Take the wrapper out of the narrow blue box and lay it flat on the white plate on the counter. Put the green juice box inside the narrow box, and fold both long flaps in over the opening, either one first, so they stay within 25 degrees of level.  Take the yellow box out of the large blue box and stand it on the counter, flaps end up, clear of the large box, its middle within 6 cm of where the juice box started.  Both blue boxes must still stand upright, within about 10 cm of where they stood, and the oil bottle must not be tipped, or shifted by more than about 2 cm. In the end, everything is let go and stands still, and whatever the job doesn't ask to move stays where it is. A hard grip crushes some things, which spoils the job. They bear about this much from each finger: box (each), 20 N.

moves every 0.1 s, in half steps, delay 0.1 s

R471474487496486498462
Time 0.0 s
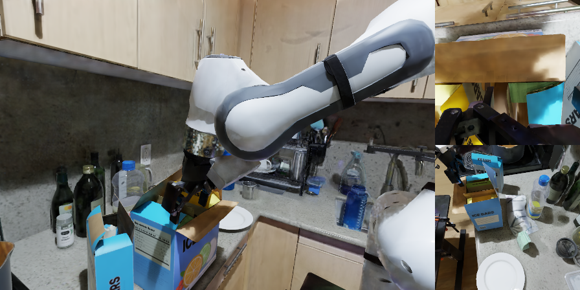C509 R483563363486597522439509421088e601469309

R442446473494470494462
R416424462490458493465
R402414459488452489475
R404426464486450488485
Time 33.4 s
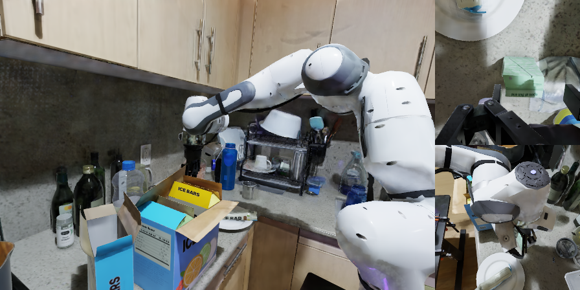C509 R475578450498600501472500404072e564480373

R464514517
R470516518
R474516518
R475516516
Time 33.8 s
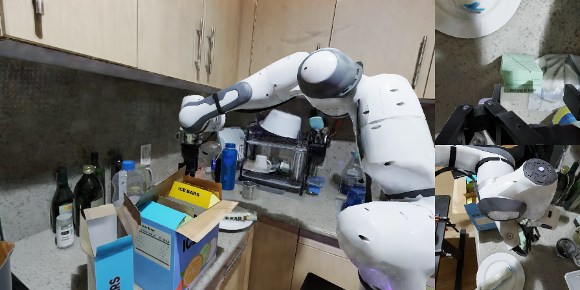C509 R473578450500600499472499404072e562482375

R476514514
R478514511
R483510507
R490506506
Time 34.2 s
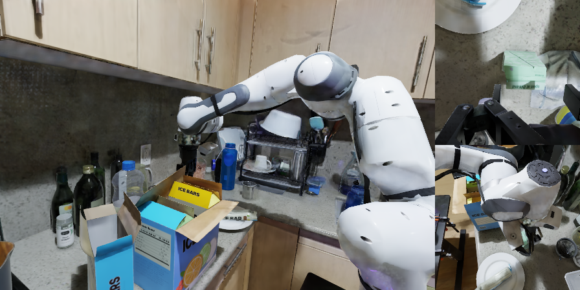C509 R471579451500600500472500404072e561483377

R498500504
R502496501
R504494500
R504496497
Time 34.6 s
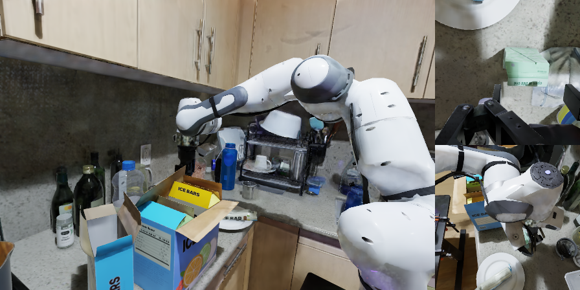C509 R469580452500600499472499404072e560485378

R505498496
R505498496
R505498496
R505498496
R505498496
R505498496
R505498496
R505498496
R504500497
hold
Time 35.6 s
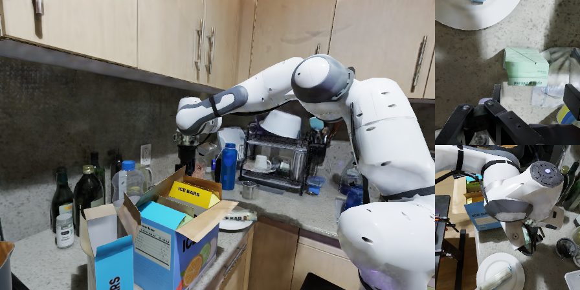C509 R470580452500600500472500404072e560484378

hold
hold
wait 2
R500522500500504500500
R498546499500506500500
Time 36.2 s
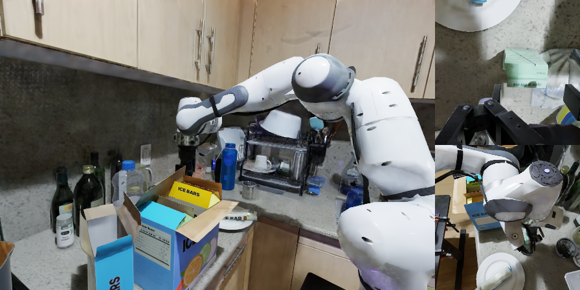C509 R470580452500600500472500404072e560484378

R496564500502506501500
R491576504503506504500
R486576506
R485572508
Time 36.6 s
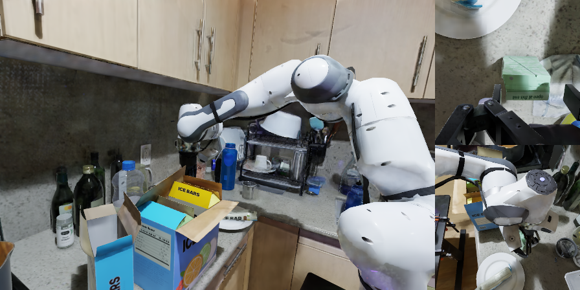C509 R472586450501600499470500405072e560485378

R482550508
R481532510e495522522
R481516510e495518518
R479510509
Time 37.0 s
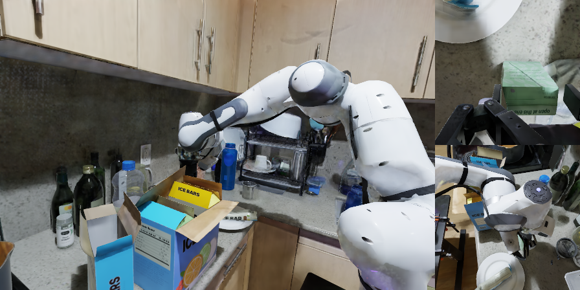C509 R472594450501600499469499405072e560487380

R477508508
R480508507
R483508507501500503483
R487506507499500502483
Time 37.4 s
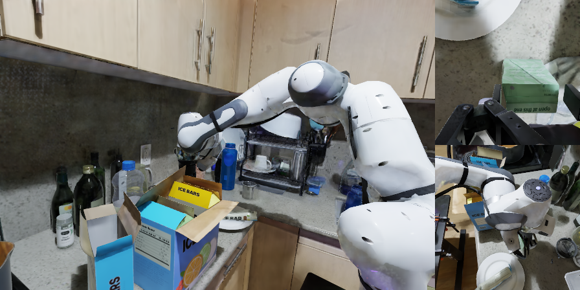C509 R471594451501600500469501405071e560487381

R492504507499500502485
R494500506
hold
hold
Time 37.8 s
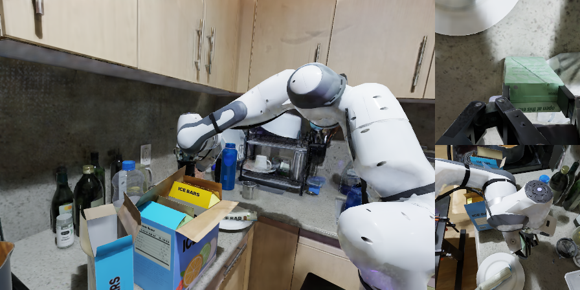C509 R470595452500600500469500405055e560488382

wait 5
R504480497
R504460497
R504440497
R506426497
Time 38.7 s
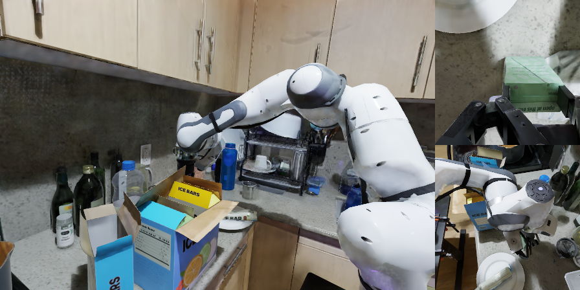C509 R469593452499600500469500405055e560488382

R509438496
R509456491
R508476489
R508486489
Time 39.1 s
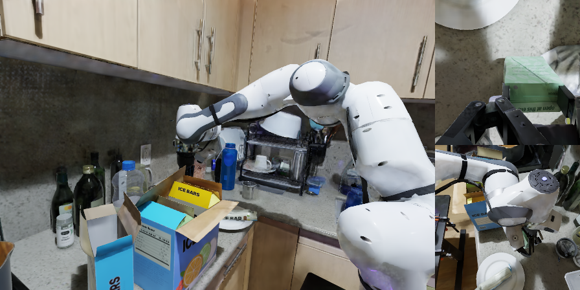C509 R469586453500600502468501405055e560487381

R508490489
R509488491
R507490495
R506492497
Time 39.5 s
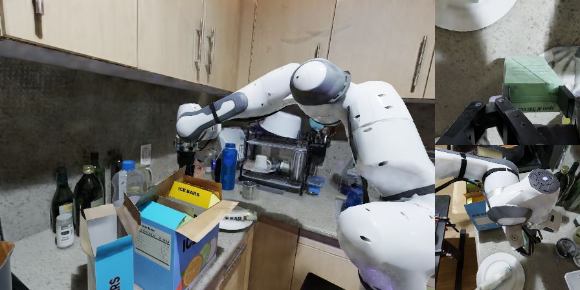C509 R469585452500600500469500405055e560486380

R505498496
R504502497
R504506497
R503506499
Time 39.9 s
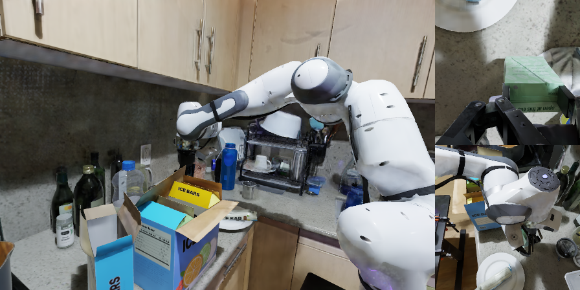C509 R469584451500600500469500405055e561486379

hold
hold
hold
R496498503
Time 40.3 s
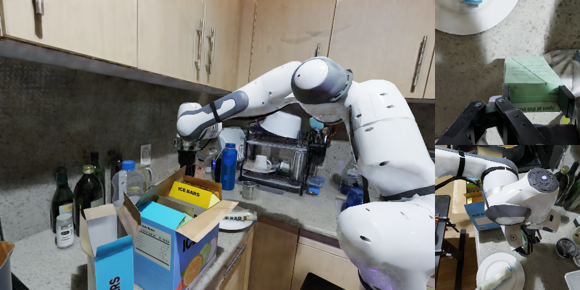C509 R470585451500600500469500405055e561486379

R496498503
hold
hold
hold
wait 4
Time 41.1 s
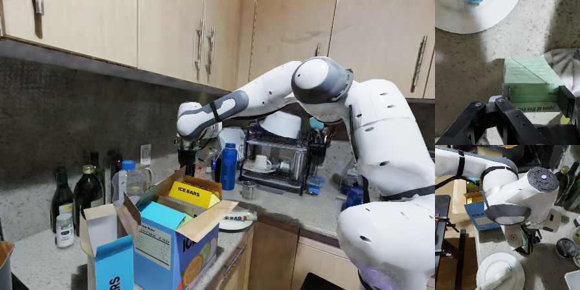C509 R470584451500600500469500405055e561485379

hold
R505458487500498500500
R510416473500494500500
R516376458502492501500
R526352448501490498500
R533344443501490498500e538440425
